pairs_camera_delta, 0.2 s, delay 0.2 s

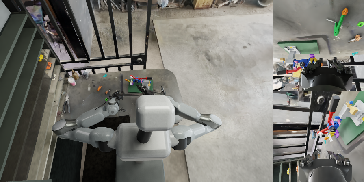R 12 -35 1241, -68 -40 62, 25 67 70, 32. L -136 3 1297, 14 -38 91, -99 -13 10, 24. Camera 1283, 0 -49 -87

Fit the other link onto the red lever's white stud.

R: position x=+0 y=+0 z=+0 rotation rx=+0.1 ry=+0.1 rz=+0.0 grip=+1 | L: position x=-18 y=+17 z=+2 rotation rx=-6.1 ry=-1.3 rz=+4.2 grip=-1
